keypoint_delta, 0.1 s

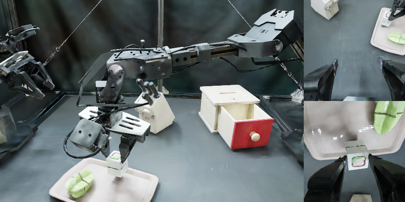R -84 343 472, -7 99 8, -92 -10 39, 33. L -285 235 619, 76 65 1, 2 -1 -100, 69. Camera 416, 0 40 92, 100 0 0

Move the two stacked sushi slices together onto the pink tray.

R500498502489499503508501495 L500500500500500500500500500
